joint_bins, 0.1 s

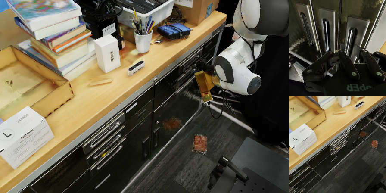R joints -28 44 -13 -114 154 134 -83, 563 -419 239, 83 -31 -46, 49 3 87, 25. Camera 165 355 935, 47 -50 -73, -73 -69 0

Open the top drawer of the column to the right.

128 129 128 129 128 128 128 76
